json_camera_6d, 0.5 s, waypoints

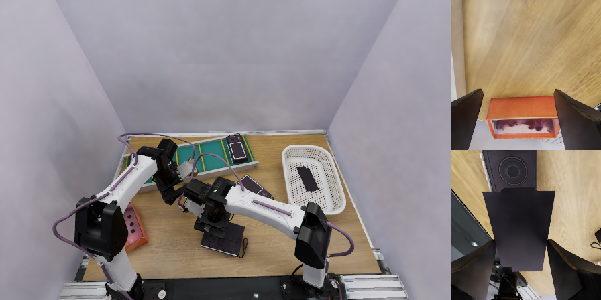R -13 275 741, -13 62 78, 30 -72 62, 62. L -230 173 845, 15 56 81, 50 66 -55, 86. Camera 887, -1 -62 -78
{"right": {"position": [-0.013, 0.275, 0.741], "rotation": [-0.944, -0.316, 0.096, 0.305, -0.721, 0.622], "gripper": 0.062}, "left": {"position": [-0.230, 0.173, 0.845], "rotation": [0.851, -0.492, 0.183, 0.503, 0.664, -0.553], "gripper": 0.086}}

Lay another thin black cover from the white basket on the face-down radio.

{"right": {"position": [-0.030, 0.312, 0.777], "rotation": [-0.948, -0.314, 0.062, 0.286, -0.746, 0.601], "gripper": 0.049}, "left": {"position": [-0.230, 0.174, 0.845], "rotation": [0.853, -0.489, 0.182, 0.501, 0.668, -0.551], "gripper": 0.086}}
